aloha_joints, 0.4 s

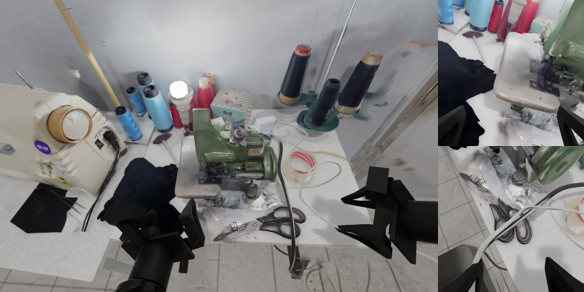R joints -30 -46 64 127 -54 -54 -12, 403 28 174, 33 57 -75, 88 -48 2, 57. L joints -35 6 21 -131 33 33 2, 407 365 175, 92 0 -38, 12 -95 29, 89. Camera 269 240 565, 61 7 -79, 4 -100 -6
[-0.613, 0.108, 0.367, -2.278, 0.585, 0.571, 0.029, 0.99, -0.530, -0.798, 1.112, 2.212, -0.947, -0.943, -0.209, 0.63]

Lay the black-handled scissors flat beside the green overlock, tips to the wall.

[-0.617, 0.119, 0.365, -2.278, 0.590, 0.569, 0.026, 0.99, -1.040, -0.567, 1.609, 2.007, -0.937, -0.945, 0.166, 0.53]
